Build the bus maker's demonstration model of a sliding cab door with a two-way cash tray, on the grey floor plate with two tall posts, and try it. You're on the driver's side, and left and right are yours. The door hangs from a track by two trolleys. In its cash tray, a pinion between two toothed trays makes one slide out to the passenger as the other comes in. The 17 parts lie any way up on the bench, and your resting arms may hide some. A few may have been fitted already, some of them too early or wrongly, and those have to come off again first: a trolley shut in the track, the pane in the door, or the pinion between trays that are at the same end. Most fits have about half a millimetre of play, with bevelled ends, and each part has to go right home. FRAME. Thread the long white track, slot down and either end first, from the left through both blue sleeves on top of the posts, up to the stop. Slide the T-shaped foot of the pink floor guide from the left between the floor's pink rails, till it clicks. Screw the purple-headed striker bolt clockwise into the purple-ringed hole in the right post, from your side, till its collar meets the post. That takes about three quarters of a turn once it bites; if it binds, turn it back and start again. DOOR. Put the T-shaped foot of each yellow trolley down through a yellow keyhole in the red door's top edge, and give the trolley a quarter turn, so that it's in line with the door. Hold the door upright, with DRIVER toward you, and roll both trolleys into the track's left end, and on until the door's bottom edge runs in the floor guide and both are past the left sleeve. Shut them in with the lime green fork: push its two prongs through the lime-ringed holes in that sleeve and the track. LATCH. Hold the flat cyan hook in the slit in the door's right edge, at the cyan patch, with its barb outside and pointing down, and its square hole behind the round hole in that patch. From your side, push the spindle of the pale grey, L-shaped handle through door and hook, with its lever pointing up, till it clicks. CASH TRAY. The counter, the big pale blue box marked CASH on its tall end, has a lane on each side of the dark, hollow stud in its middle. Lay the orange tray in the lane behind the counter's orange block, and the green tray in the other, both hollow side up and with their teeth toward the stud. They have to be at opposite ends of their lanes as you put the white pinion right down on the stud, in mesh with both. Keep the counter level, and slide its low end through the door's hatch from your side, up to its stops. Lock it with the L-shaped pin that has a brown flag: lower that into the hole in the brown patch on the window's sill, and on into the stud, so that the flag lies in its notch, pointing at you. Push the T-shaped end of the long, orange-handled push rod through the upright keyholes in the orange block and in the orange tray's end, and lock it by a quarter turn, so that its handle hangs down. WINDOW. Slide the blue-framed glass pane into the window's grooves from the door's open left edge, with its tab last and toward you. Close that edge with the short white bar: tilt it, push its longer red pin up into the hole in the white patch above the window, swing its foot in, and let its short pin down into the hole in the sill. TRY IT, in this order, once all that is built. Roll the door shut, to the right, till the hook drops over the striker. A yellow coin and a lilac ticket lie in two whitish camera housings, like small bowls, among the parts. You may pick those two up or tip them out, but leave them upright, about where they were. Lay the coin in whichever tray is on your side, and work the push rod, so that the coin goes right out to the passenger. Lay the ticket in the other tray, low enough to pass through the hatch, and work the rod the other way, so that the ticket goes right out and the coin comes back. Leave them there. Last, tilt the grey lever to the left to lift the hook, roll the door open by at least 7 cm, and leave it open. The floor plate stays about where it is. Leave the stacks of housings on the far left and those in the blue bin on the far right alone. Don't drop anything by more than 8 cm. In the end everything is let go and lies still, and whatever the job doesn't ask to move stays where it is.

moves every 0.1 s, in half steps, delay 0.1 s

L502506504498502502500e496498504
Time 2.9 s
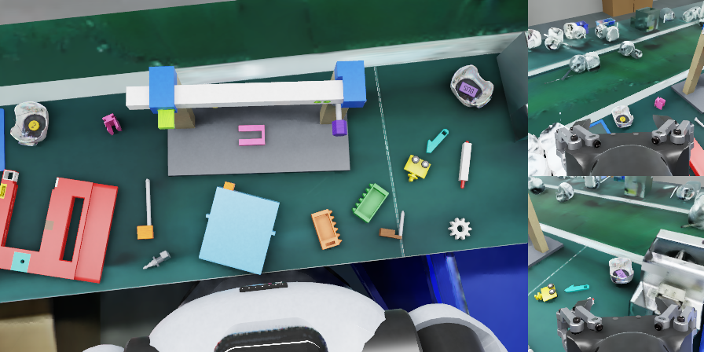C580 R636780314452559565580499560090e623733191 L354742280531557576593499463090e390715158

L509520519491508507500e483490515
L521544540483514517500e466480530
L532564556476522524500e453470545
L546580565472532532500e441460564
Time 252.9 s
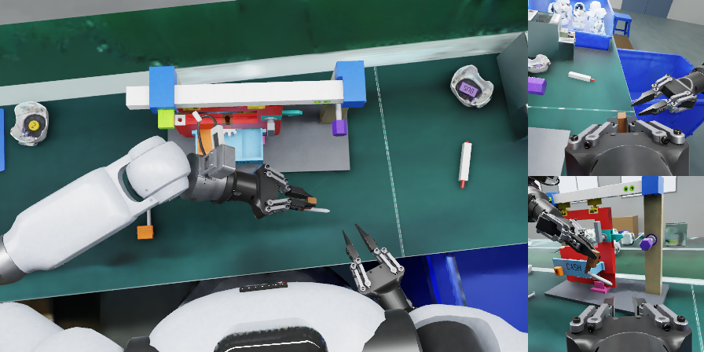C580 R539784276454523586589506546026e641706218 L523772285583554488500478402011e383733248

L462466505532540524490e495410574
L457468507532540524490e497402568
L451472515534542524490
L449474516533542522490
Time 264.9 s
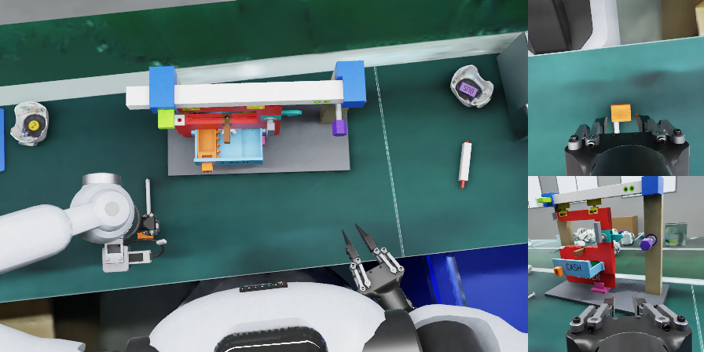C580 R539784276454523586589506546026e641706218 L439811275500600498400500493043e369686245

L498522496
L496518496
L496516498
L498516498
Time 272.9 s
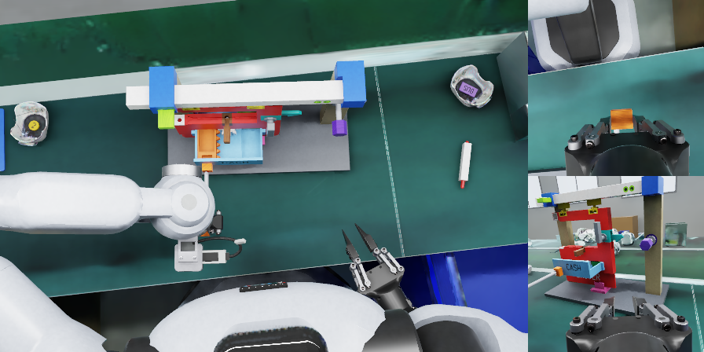C580 R539784276454523586589506546026e641706218 L471794274499600496400499498030e388683274

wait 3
L500500504
L500500504
L500500506
L499500510
L501500510
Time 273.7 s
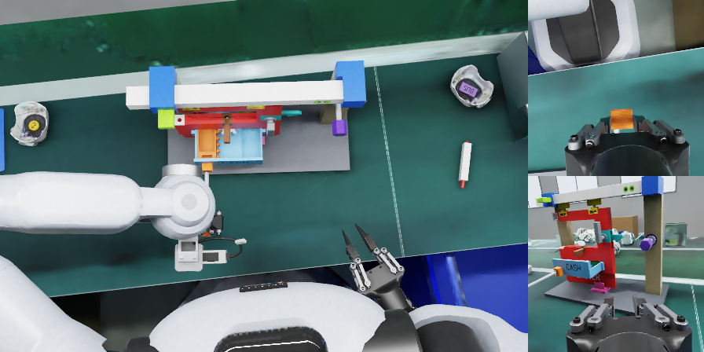C580 R539784276454523586589506546026e641706218 L471794275499600496400499498031e388683274

L501500510
L501500512
L499500512
L499500512
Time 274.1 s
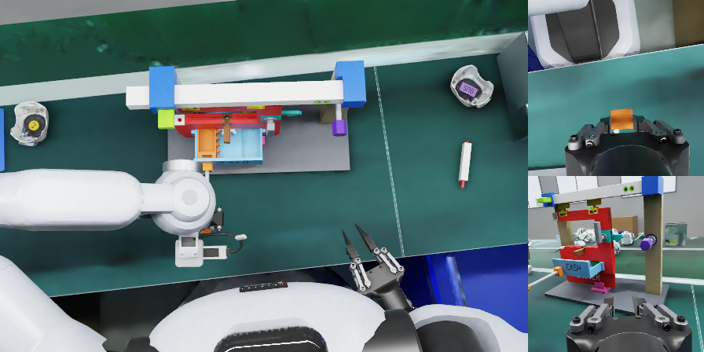C580 R539784276454523586589506546026e641706218 L471794277499600496400499498031e388683275

L501500514502498498490
L501500516e502488500
L499498516e504488502
L497500514
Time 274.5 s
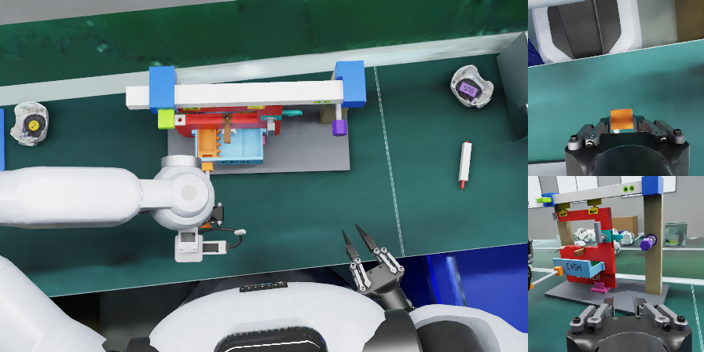C580 R539784276454523586589506546026e641706218 L471793279500600497400500498031e388682275

L497502512
L499502514
L499500514
L499500516
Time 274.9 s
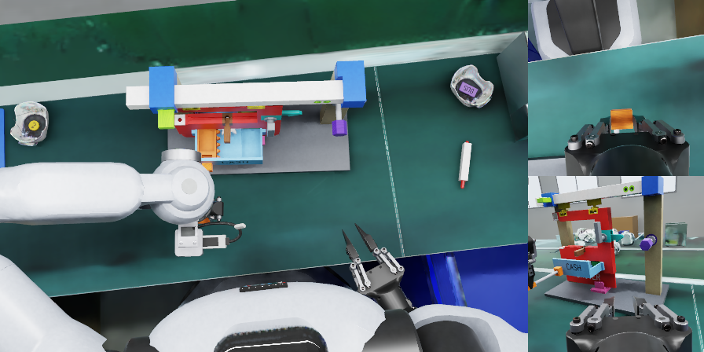C580 R539784276454523586589506546026e641706218 L471794281500600497400500498031e388681275

L499500516
L499500516
L501498514
L501498510
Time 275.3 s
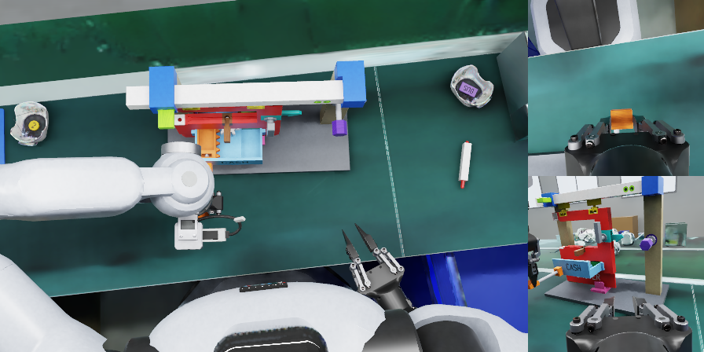C580 R539784276454523586589506546026e641706218 L471794284500600497400500498031e389681275

L500500506
hold
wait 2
L498500502500498496490
L498498502499498490490
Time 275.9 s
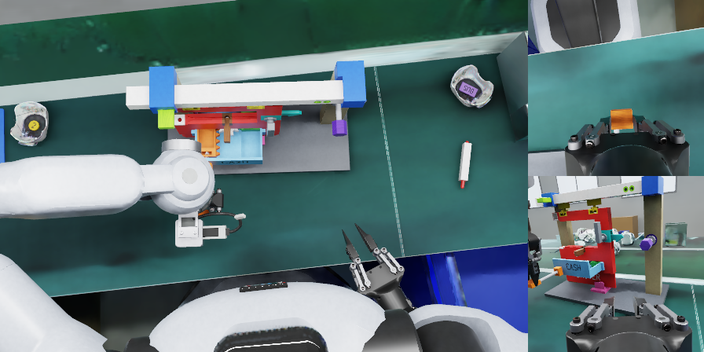C580 R539784276454523586589506546026e641706218 L471794285501600497400501497031e387681273

L498500500499500486490
L498502498501500482490
L498502496500500476490
L498504494500500472490
